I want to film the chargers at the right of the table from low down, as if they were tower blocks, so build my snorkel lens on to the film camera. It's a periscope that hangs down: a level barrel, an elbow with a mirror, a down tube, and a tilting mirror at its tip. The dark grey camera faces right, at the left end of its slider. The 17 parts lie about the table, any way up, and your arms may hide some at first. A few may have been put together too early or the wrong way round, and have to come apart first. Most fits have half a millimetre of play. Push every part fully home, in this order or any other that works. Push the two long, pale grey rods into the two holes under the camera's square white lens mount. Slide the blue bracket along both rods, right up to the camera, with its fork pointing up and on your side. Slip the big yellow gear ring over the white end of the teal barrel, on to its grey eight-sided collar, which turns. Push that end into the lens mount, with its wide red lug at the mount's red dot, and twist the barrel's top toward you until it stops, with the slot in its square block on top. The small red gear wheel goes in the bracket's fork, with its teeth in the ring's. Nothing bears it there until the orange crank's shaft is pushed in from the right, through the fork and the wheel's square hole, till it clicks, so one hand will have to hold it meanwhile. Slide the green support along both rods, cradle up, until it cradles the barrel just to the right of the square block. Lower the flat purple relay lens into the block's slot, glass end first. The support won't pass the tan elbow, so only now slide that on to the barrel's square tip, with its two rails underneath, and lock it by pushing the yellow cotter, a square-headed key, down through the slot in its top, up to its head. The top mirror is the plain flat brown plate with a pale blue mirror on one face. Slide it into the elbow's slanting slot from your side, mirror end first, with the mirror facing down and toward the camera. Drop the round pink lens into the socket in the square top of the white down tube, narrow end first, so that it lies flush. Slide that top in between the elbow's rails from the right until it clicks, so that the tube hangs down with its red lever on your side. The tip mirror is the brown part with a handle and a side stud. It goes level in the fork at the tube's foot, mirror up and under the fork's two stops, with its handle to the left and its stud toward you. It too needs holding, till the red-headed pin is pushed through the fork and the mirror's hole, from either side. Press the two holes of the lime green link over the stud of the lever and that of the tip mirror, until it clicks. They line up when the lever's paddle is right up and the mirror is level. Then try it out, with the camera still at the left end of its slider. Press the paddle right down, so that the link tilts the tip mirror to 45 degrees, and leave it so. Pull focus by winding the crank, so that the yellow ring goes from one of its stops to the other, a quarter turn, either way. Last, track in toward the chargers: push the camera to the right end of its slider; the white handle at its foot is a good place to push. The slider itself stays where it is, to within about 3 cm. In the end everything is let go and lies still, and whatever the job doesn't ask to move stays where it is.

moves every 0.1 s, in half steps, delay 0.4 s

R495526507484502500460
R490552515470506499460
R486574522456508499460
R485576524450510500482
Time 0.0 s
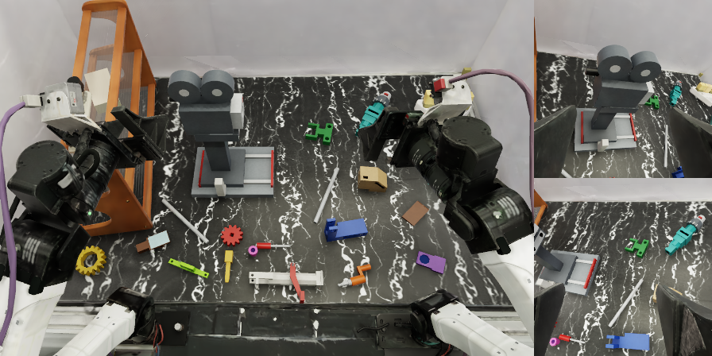C559 R549646365474524594595525520089 L443628358518502598592464484088

R486578520448512502487
R490574515450514504500
R489566511452514503500
R485566514452512503500
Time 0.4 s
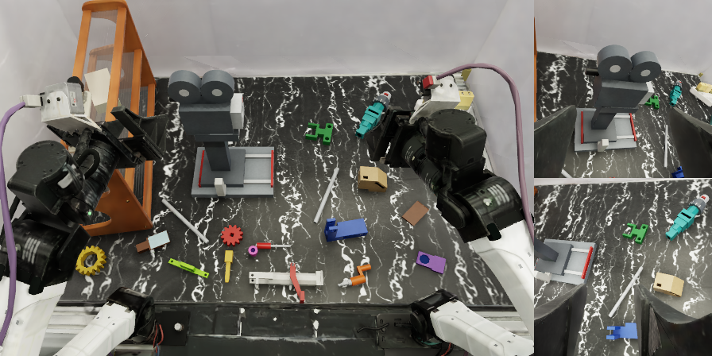C559 R547654368476538590595526515041 L443628358518502598592464484088

R485570514450512504500
R485572514448512504500
R487572512448514504500
R485570512448512504500
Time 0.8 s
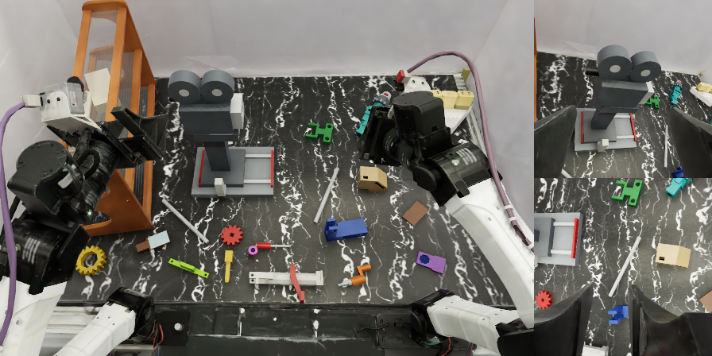C559 R545668371481561577596526502033 L443628358518502598592464484088

R485572510448512504500
R487572510448512504500
R487572508446512504500
R485570506446512504500
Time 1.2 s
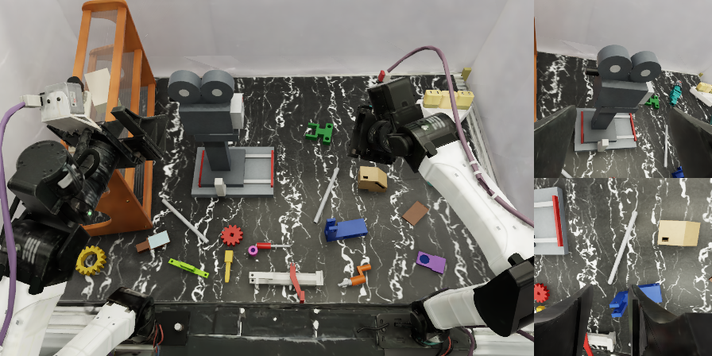C559 R542679374486577562597525492033 L443628358518502598592464484088

R485570506446514502500
R484570504444514502500
R486570500444514502500
R490566497444514502500
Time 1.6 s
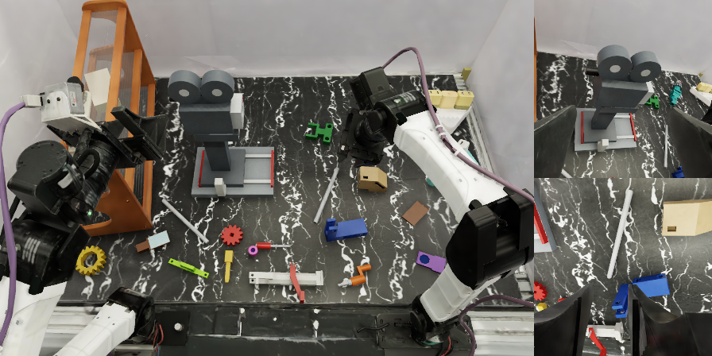C559 R540693378489592538596520480033 L443628358518502598592464484088

R495544489456510501500
R494534487460510501500
R496526482462508502500
R495524489464508502500
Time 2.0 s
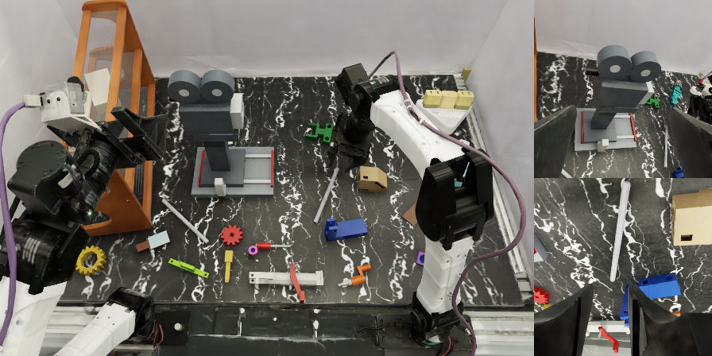C559 R537706382490598515594514470033 L443628358518502598592464484088

R498526486466508500500
R502522482468508500500
R502514480472508499500
R502508482476506501500
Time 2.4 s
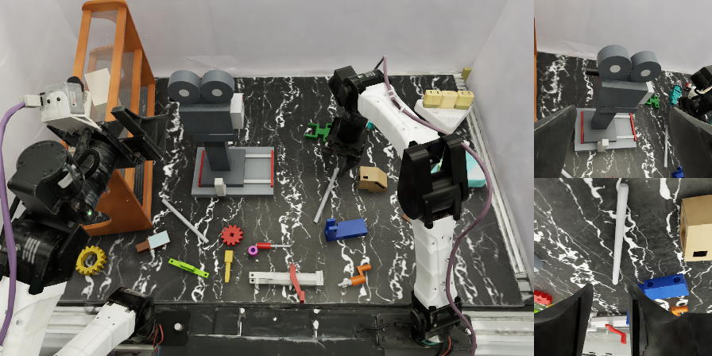C559 R535713384490600499593509466033 L443628358518502598592464484088

R502508484476506501500
R502510484476506501500
R502512484476506499500
R502508480478506498500
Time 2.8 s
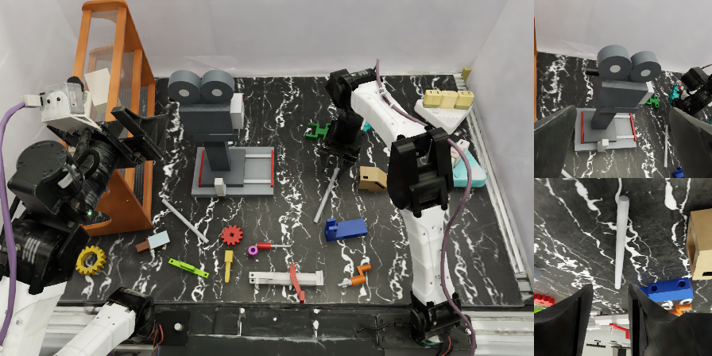C559 R534718385490599489593505463033 L443628358518502598592464484088

R504500479480506498500
R504494479484506500500
R504492479486506500500
R506492479488504499500
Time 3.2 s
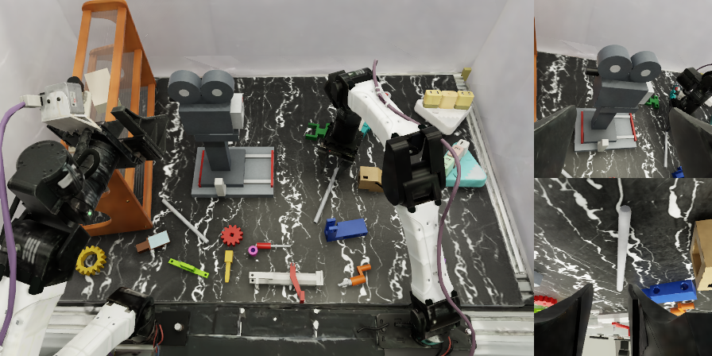C559 R533721386490598484592503462033 L443628358518502598592464484088

R506494481488504499500
R506494483490504499500
R503496490492504501500
R501498494
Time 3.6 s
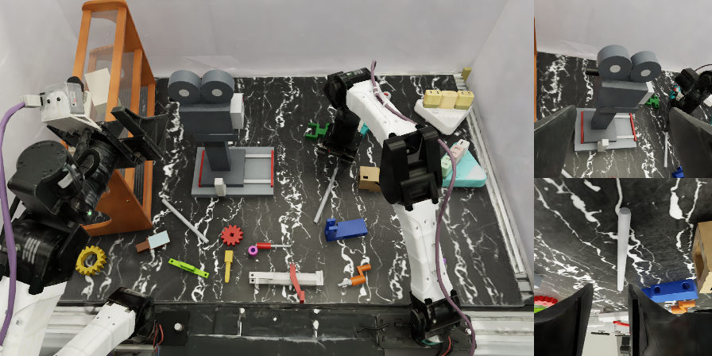C559 R533721385490598481592502461033 L443628358518502598592464484088

hold
hold
hold
hold
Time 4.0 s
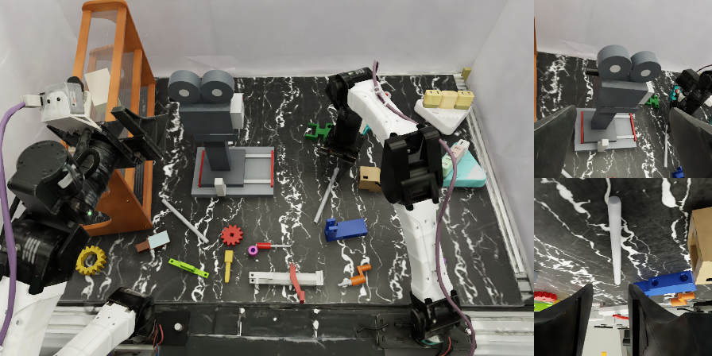C559 R534720383490597477591500459033 L443628358518502598592464484088

R500520504502498498500
R501536506
R501544508
R498548500
R497544494502496498500
R495534494
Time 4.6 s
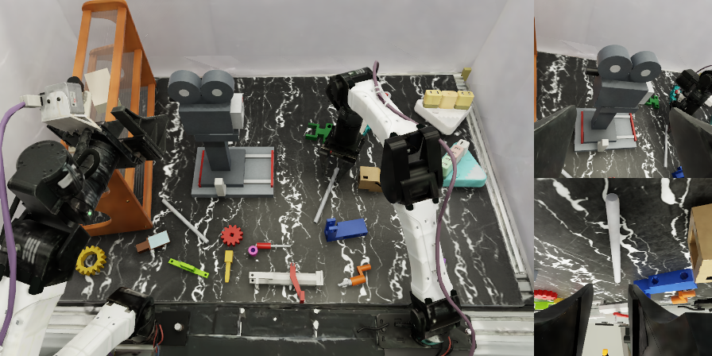C559 R534720383489597476591500459033 L443628358518502598592464484088

R494526497506496499500
R494520501508498499500
R494520497506498499500
R494512497508498499500
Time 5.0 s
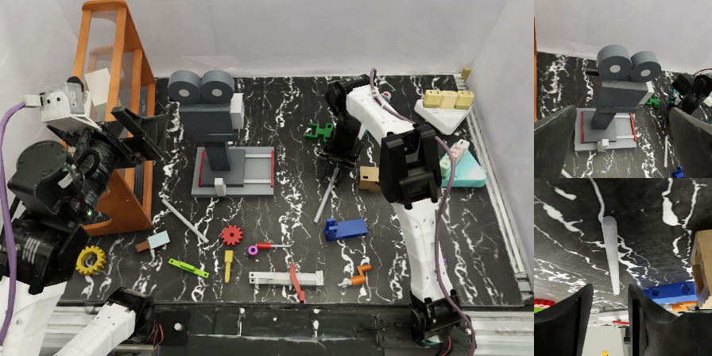C559 R534726382490596475591499459033 L443628358518502598592464484088

R492510499508498499500
R492508497508496499500
R490500499508496499500
R490496499508496499500
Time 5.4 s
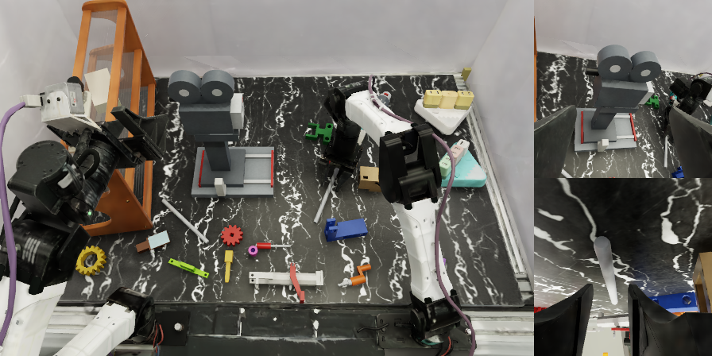C559 R534730382490596474591498459033 L443628358518502598592464484088

R490496501508496499500
R490496501508496499500
R490496501508496499500
R490496501508496499500
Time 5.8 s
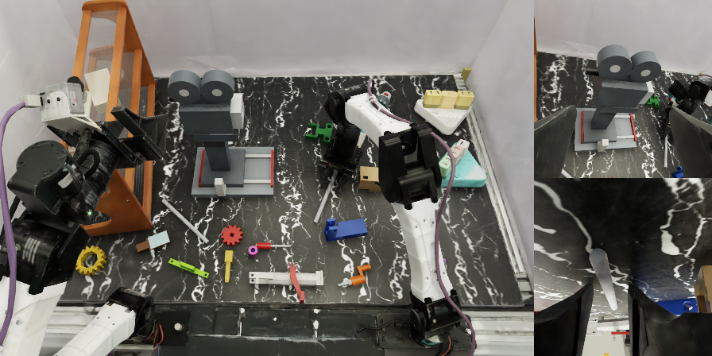C559 R534732381490596474591498458033 L443628358518502598592464484088

R492496499508496499500
R494494499508496499500
R494494499506496499500
R494496501506496499500
R494496501506496499500
R498496502
R500494502
R503496506
R504494504
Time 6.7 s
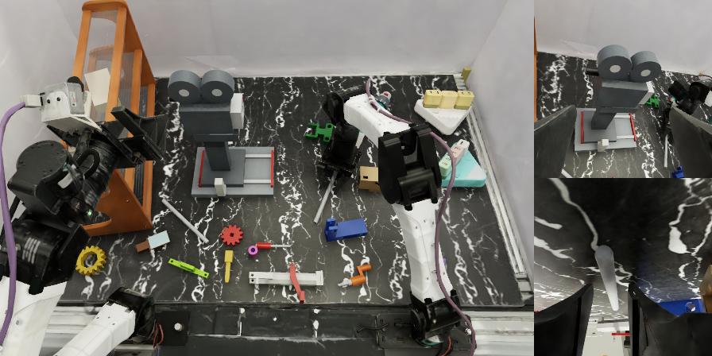C559 R533732381490596475591499459033 L443628358518502598592464484088

R504494504
R502492502
R498490502504500500500
R498492504
R498492502
R498492498
R498494496
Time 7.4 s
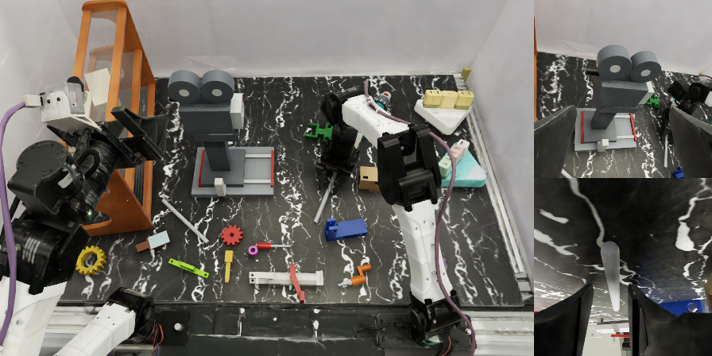C559 R533732381490597476592499460033 L443628358518502598592464484088

R498494496
R500494496
R500494496
R500496496
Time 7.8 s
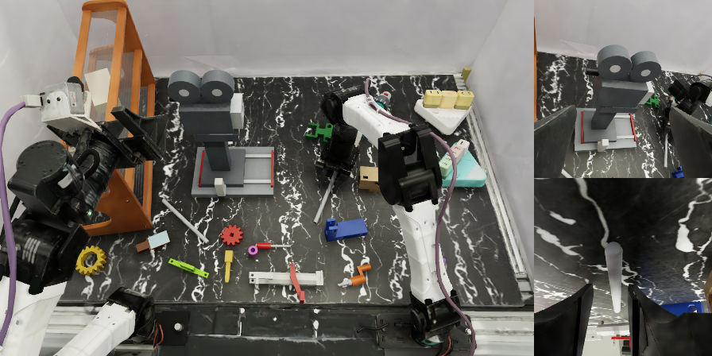C559 R533732382490597478592500460033 L443628358518502598592464484088

R500496496
R502498496
R502498496
R502500496
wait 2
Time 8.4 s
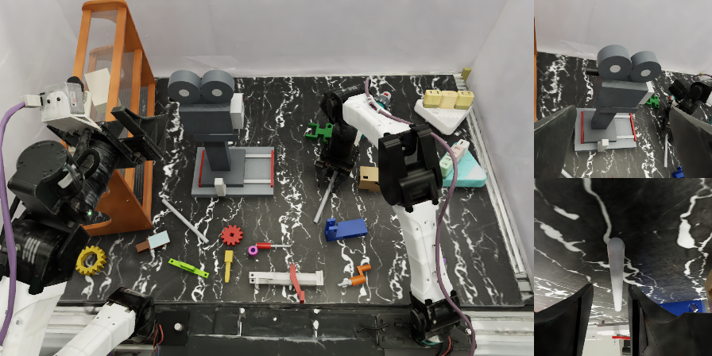C559 R533731382490597479592500460033 L443628358518502598592464484088

hold
R500500500500500500467
R500500500500500500467
R500500500500500500480
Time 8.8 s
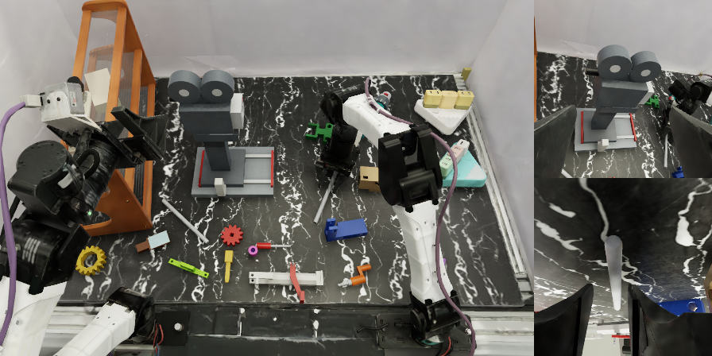C559 R533731381491597478592500460033 L443628358518502598592464484088

R500500500500500500492
R500500500500500500492
R500500500500500500492
hold
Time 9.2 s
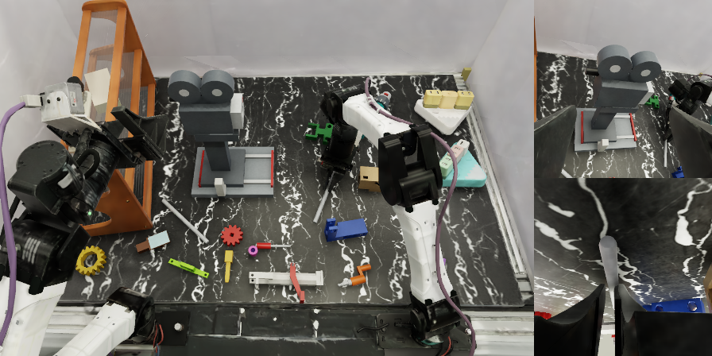C559 R533731381491597478592500460009 L443628358518502598592464484088

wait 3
R500490500 L524512515494510497500
R500478500 L548526529487518495500
R500472500 L559534538483522494500
R500450502 L574540546481528492500
R499430506 L582536545483532490500
R497424508 L577524538487532487500
R491432511511506507492 L581520537486532485500
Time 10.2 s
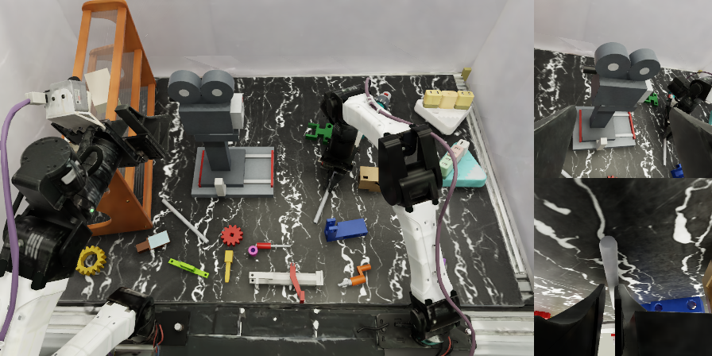C559 R533731380491597477592499460009 L445630360520505598591463483088

R487446512517514512492 L583518537488534485500
R485462512518518514492 L578510533490532485500
R478468519522522518492 L580504533492534485500
R471474531527524523492 L582500533492534483500
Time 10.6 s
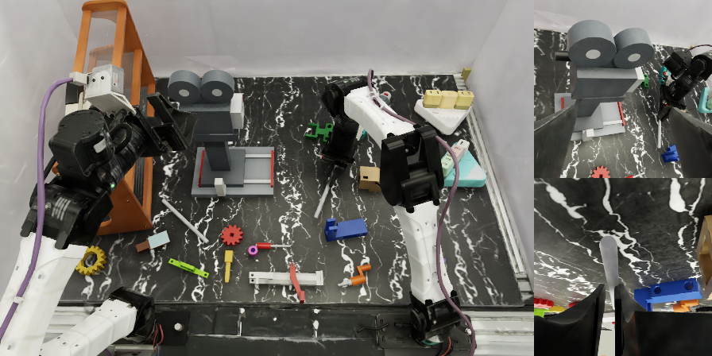C559 R533724381491597478592499460009 L453637367530516594589460478088

R470482536527524523492 L580488527496532482500
R464476540533526526492 L560472515502524484500
R459468547538528530492 L539460504507516487500
R455462549542530532492 L524448495513510488500
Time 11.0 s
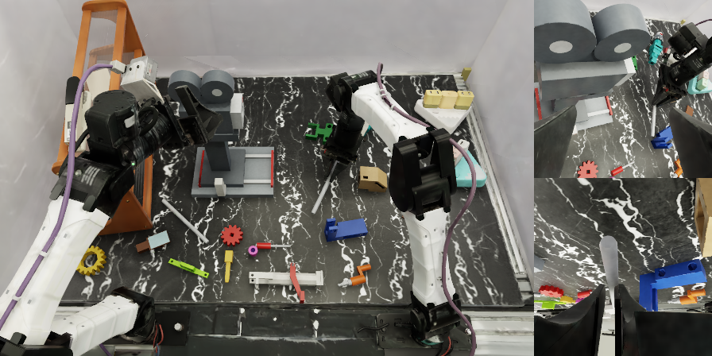C559 R532716380486598486589506454009 L464648375544529585584453473088

R452454556544532533492 L518446496513508490500
R450454560546534535492 L516454496513506490500
R448454560546532535492 L514456496511506491500
R446454560548532535492 L512464497509504493500
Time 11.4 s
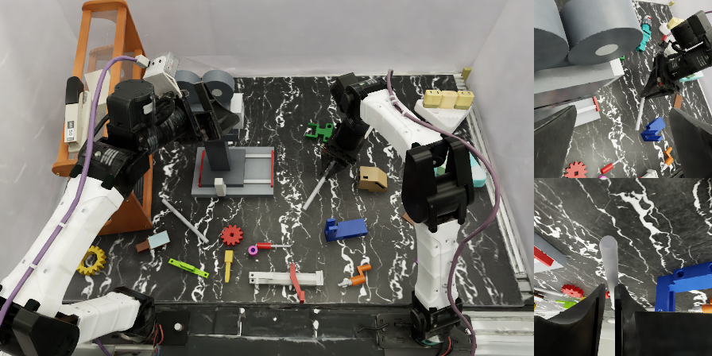C559 R529713381478598500582518445009 L471652378552533579580448469088

R447448564548532535492 L508474497508502495500
R447444566550532535492 L504486498
R452440570552534534492 L500496498
R456438569552534534492
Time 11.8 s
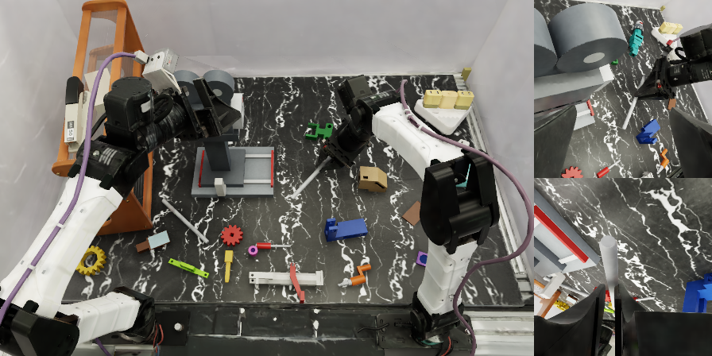C559 R526707383469593521569537438009 L472648378554529579578447465088

R458436569552536532492 L496500498
R458430571554536534492 L496502498
R458426571554536534492 L498502498
R461424569556536534492 L498504500
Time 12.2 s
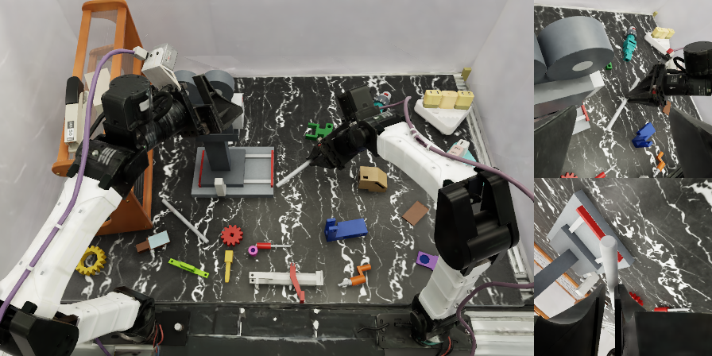C559 R520703385463585538556553437009 L473646378556525579576447463088

R463418569556538534492 L498506502
R465414566556538534492 L498506502
R469412564556538534492 L498506502
R476420559548530529492 L498506502
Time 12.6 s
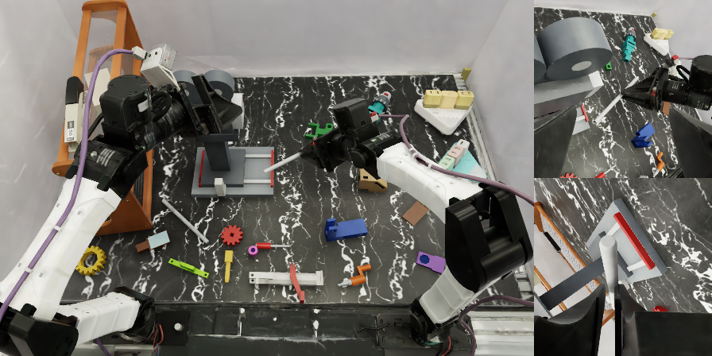C559 R515699389462571560538571441009 L473645378556525579576447463088

R484424554543528527492 L498506502
R488426550541526526492 L498506502
R487436542537524524492 L498506502
R488446536533518520492 L498506502
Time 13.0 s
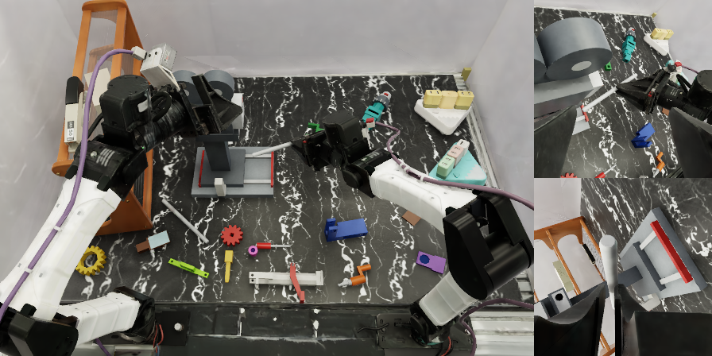C559 R510694393465555576523583450009 L473645378556525579576447463088

R488450534530516519492 L498506502
R490454533528518517492 L498506502
R487460532528518517492 L498506502
R485466530526516517492 L498506500
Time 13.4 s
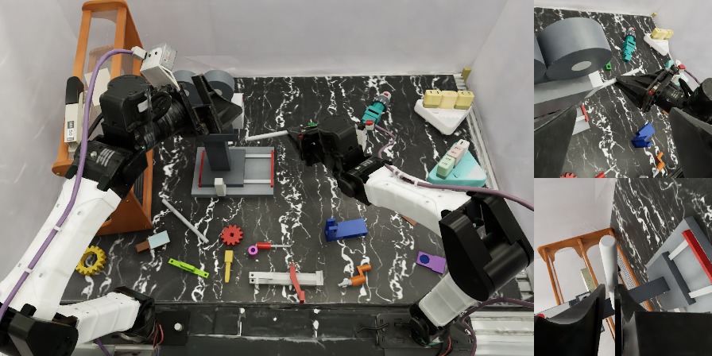C559 R508688396470543585512590459009 L473645378556525579576447463088

R491478527520512514491 L500506500
R495488527515510510491 L500506500
R497494525511506507491 L500506500
R494496521511504505491 L500506500
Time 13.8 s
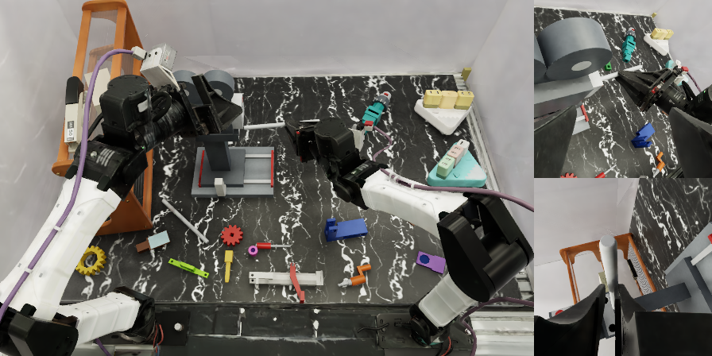C559 R507683397473533590505594467010 L473645378556525579576447463088

R492498521509504505491 L500506500
R492498521509504505492 L500506500
R492496519509504505492 L500506500
R493486513509502505492 L500506500
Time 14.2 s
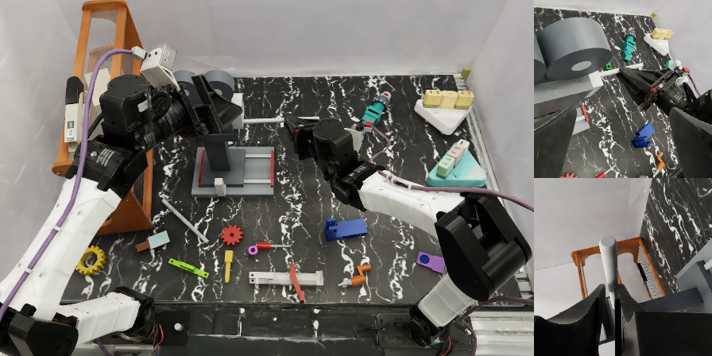C559 R507681398475529592501595470010 L473645378556525579576447463088

R495474509511500507491 L500506500
R496474504509500507491 L500504500
R498482502506500503491 L500504500
R498492500 L500504500
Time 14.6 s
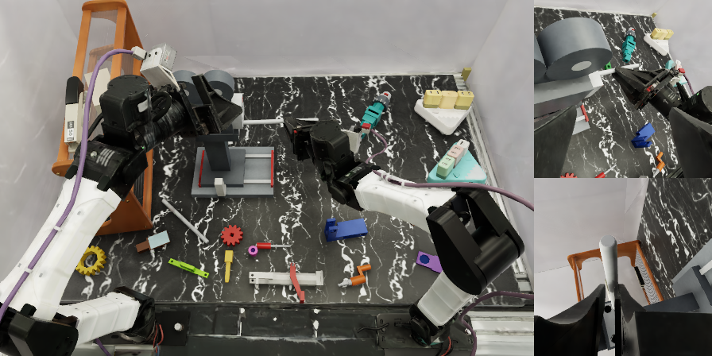C559 R507684400476529593501595470010 L473645378556525579576447463088

L500504500
hold
hold
hold
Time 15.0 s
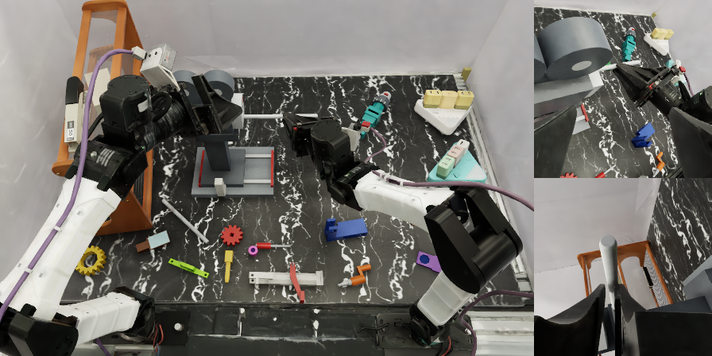C559 R506681401476525594498597474010 L473645378556525579576447463088

hold
hold
R497504494496500498491
R495508491494502497491
R495508491494502497491
R499504494
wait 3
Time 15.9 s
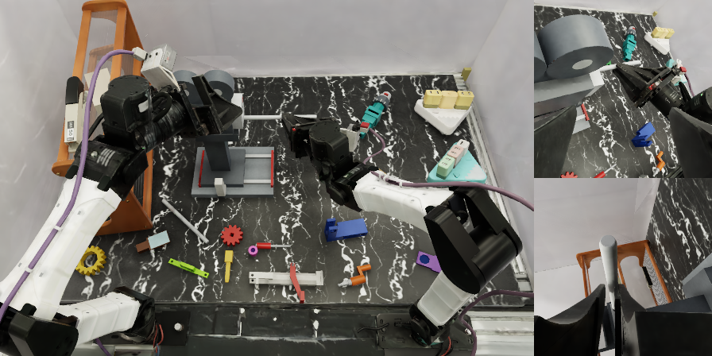C559 R505682400476525594499596474010 L473646378556525579576447463088

hold
R500494500
R500490500
R500488500
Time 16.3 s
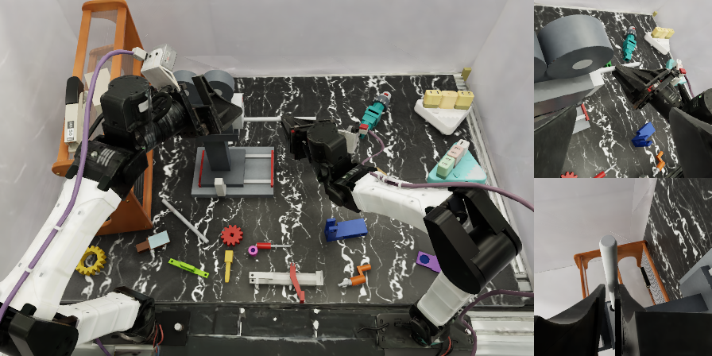C559 R505683400477527594500596473010 L473646378556525579576447463088

R500490500
R500492500
R500492500
R500492498
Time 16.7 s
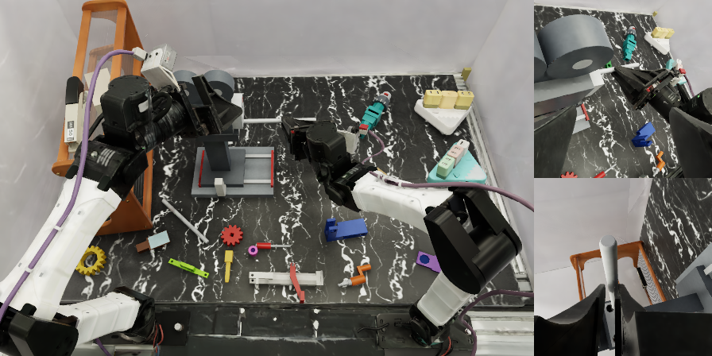C559 R505683400477528593501596471010 L473646378556525579576447463088

R500492500
R500492500
R502494500
R500494500
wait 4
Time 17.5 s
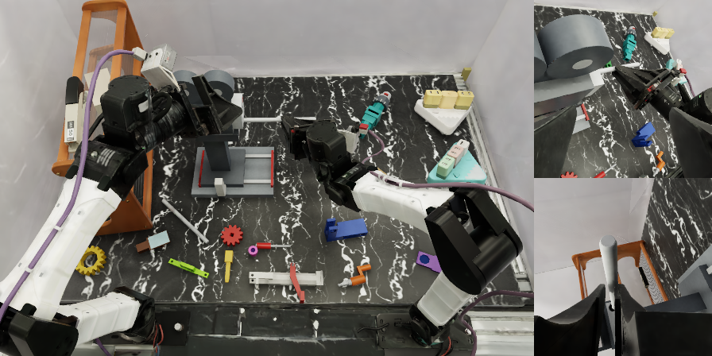C559 R505682400477528593500596472010 L473646378556525579576447463088

hold
R500500498
hold
hold
hold
hold
R502500500
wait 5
R496502500
R492502501
R488502501
R486502502500498500491
R486502504
R484504504
R478504502
R474504501
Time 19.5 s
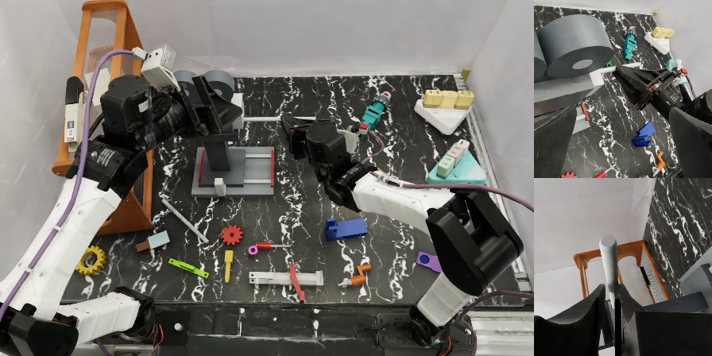C559 R505682399477527594500596472010 L473646378556525579576447463088

R468504500496496500491
R468506500
R464506500498494502491
R462506500498494504491
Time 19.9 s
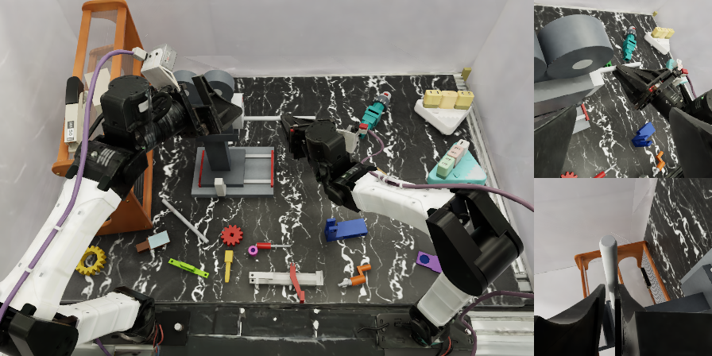C559 R505681399478527594500596472010 L473646378556525579576447463088

R456506501499492506491
R460506501499492506491
R460504501499492506491
R460504499499490506491
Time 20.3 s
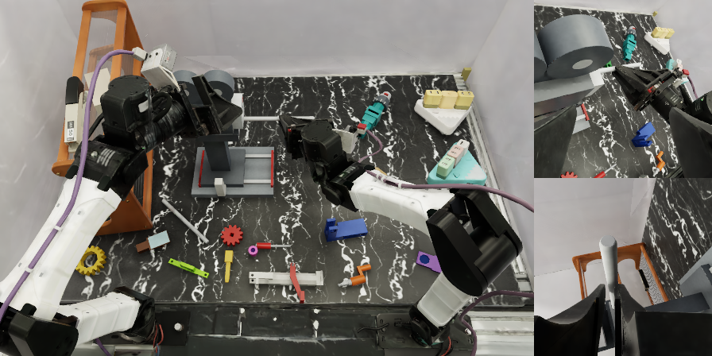C559 R504681399480528594501596472010 L473646378556525579576447463088

R455504497498490504492
R458504499498490504492
R455504497499490506492
R453504497501490506492
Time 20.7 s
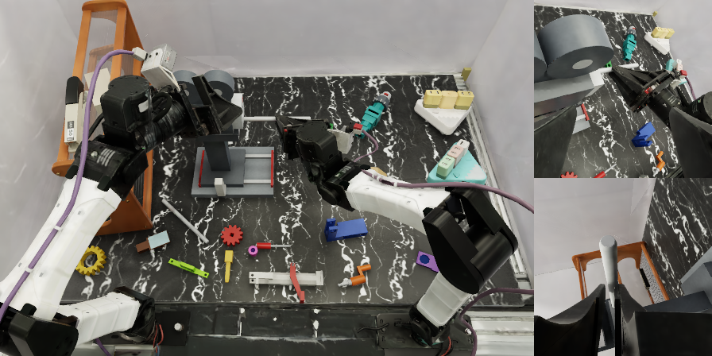C559 R502681399480528594500596472010 L473646378556525579576447463088

R451502495501488506492
R453502497501488506492
R500500500500500500492
R500500500
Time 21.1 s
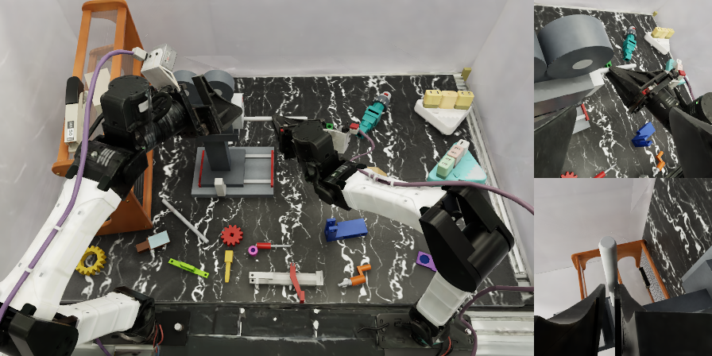C559 R500681399480528594500596471010 L473646378556525579576447463088

hold
hold
R492504499498496502492
R486506498498494502492
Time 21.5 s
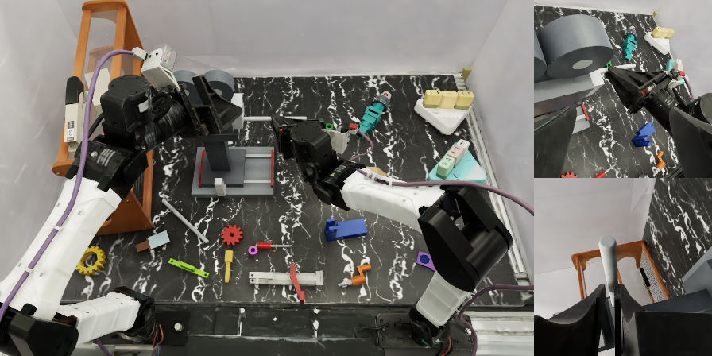C559 R500681399480528594500596471010 L473646378556525579576447463088

R480508498498490504492
R478510498498490504492
R474510499498490504492
R468508498498490504492
R463508496499490506492
R463508496499490506492
R457508497499488506492
R451506495499488506492
R447506494499488506492
R451504495498488504492
R449504494498486504492
R445504492499486506492
R439504493499484506492
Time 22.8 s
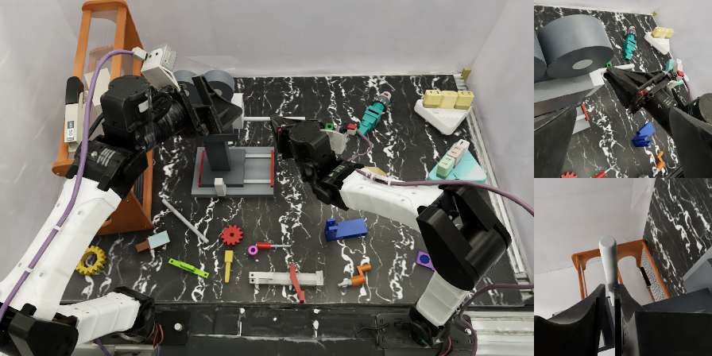C559 R499681399480528594500596471009 L473646378556525579576447463088

R441504491499484506492
R439504491501484506492
R441504491501486506492
R445504490501486506492
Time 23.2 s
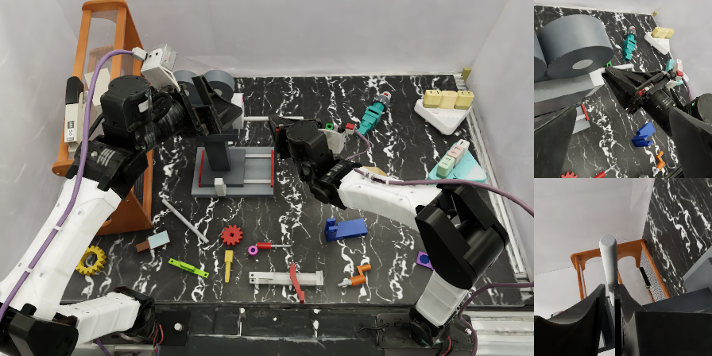C559 R498681399480529594500596471009 L473646378556525579576447463088

R447502490501486506492
R449502490501486506491
R451502489501486506491
R453504491499486506491
